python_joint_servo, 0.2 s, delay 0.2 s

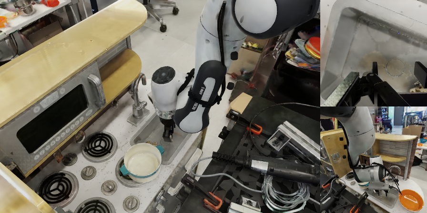R joints -10 69 0 -98 -39 166 3, 558 -91 66, -1 -16 -99, -43 89 -14, 59. Camera 236 403 867, 41 -53 -74, -79 -61 0
arm.servo_j([-0.174, 1.210, -0.007, -1.706, -0.685, 2.892, 0.050])
arm.gripper.move(0.059)

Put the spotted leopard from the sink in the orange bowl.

arm.servo_j([-0.352, 1.194, 0.174, -1.670, -0.559, 2.783, -0.018])
